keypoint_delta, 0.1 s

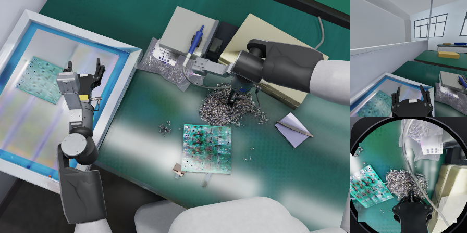R 178 1042 368, 0 100 0, 50 0 87, 3. L -252 896 423, -9 24 97, 100 2 8, 70. Camera 1070, 0 96 29, 100 0 0

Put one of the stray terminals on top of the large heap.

R500497500493500486508500513
